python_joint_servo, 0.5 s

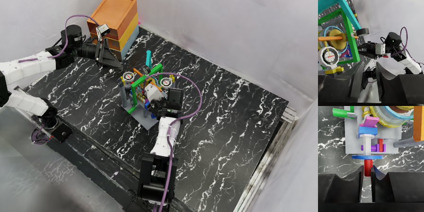R joints 27 81 56 -26 -30 -49, 291 -93 141, 27 68 -69, 96 -15 22, 15. L joints -8 65 46 10 48 -61, 294 111 298, 54 -84 -11, -27 -29 92, 26. Camera -167 -423 1105, 42 31 -85, 60 -80 1
right.servo_j([0.473, 1.415, 0.971, -0.454, -0.515, -0.855])
right.gripper.move(0.015)
left.servo_j([-0.144, 1.141, 0.806, 0.167, 0.839, -1.062])
left.gripper.move(0.026)

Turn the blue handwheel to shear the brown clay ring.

right.servo_j([0.442, 1.511, 0.992, -0.381, -0.524, -0.903])
right.gripper.move(0.008)
